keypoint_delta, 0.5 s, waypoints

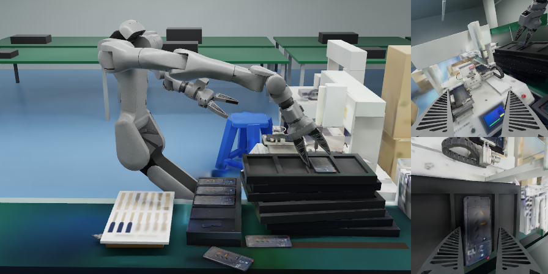R 425 657 1578, 53 85 -3, 85 -53 -1, 77. L 123 615 2071, 88 35 -32, -42 27 -87, 119. Camera 922, 0 34 94, 100 0 0

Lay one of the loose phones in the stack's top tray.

R499464480535479495475513498 L500500500502499504498501496
